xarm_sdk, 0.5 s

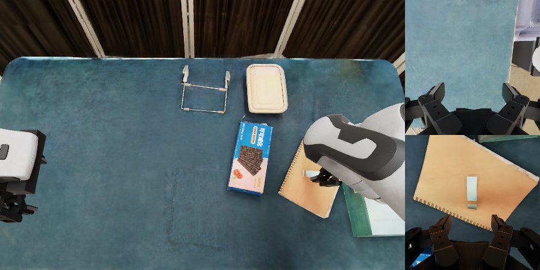R 428 -370 87, 2 18 -98, -100 6 -1, 60. L 330 261 313, -1 -1 -100, -100 -2 1, 85. Camera 210 -56 855, 38 0 -93, 0 -100 0
right.set_servo_cartesian([427.7, -370.4, 86.5, -179.4, 10.4, -93.1])
right.set_gripper_position(599)
left.set_servo_cartesian([329.8, 261.3, 312.9, 179.6, -0.3, -88.9])
left.set_gripper_position(849)

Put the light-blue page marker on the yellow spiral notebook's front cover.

right.set_servo_cartesian([375.3, -359.6, 152.7, -179.7, 9.8, -93.1])
right.set_gripper_position(849)
